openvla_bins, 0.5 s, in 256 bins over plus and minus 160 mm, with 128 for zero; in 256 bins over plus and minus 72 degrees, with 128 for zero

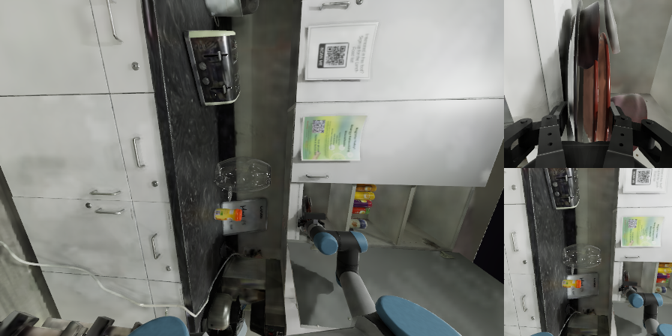R 308 291 891, 8 0 100, 100 1 -8, 44. Camera 326, 100 2 -9

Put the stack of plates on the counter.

129 128 128 128 128 128 10
